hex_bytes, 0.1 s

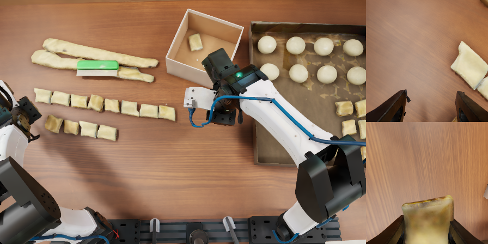R 84 810 275, -16 99 7, 14 -5 99, 37. L -469 838 290, -37 78 50, 80 0 60, 45. Camera 919, -1 96 29, 100 1 0

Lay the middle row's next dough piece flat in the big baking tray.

7588297D07FC7FD7F29EE800800800800800800858
